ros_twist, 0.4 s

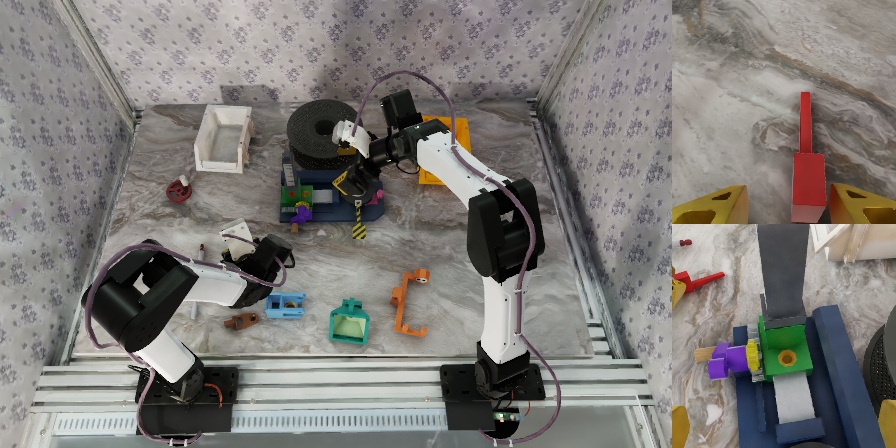R 425 -9 165, 12 80 -59, 99 -15 1, 80. L 301 226 25, 74 37 -55, 45 -89 0, 31. Camera -161 -6 947, 49 1 -87, -1 -100 -1

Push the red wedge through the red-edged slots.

right_twist: {linear: {x: 0.000, y: 0.000, z: 0.000}, angular: {x: 0.00, y: 0.00, z: 0.00}}
right_gripper: {position: 0.080}
left_twist: {linear: {x: 0.020, y: 0.009, z: -0.015}, angular: {x: 0.00, y: 0.01, z: 0.00}}
left_gripper: {position: 0.032}
